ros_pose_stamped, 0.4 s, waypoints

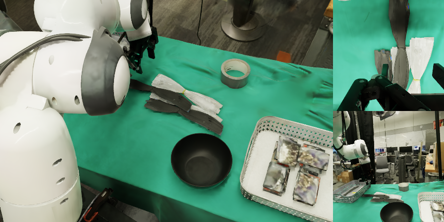R 573 252 125, 2 -14 -99, 100 9 0, 64. Camera 10 -227 961, 45 32 -83, 58 -82 0
pose: {position: {x: 0.5725, y: 0.2523, z: 0.1254}, orientation: {x: 0.674, y: 0.735, z: -0.046, w: 0.053}}
gripper: {position: 0.0640}

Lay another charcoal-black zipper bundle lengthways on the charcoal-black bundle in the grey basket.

pose: {position: {x: 0.5744, y: 0.2362, z: 0.0134}, orientation: {x: 0.674, y: 0.735, z: -0.057, w: 0.050}}
gripper: {position: 0.0462}
